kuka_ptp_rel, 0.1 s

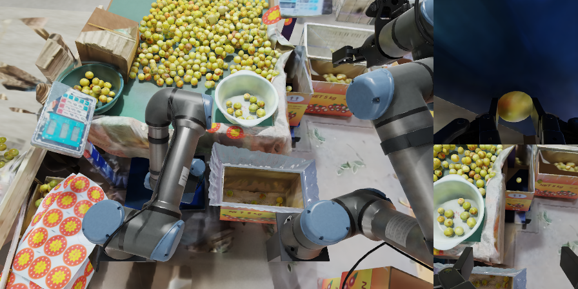R joints -72 -53 -111 -76 81 14, 374 -368 835, 52 1 -86, 0 -100 0, 88. L joints -103 -173 -122 39 127 111, 401 242 85, 33 55 -77, -86 51 0, 36. Camera -172 15 1333, 50 -2 -87, 0 -100 2

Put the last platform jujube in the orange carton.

L: PTP_REL {A1 -0.23, A2 0.69, A3 -0.63, A4 -0.37, A5 -0.05, A6 -0.12}
L: GRIP(0.0)
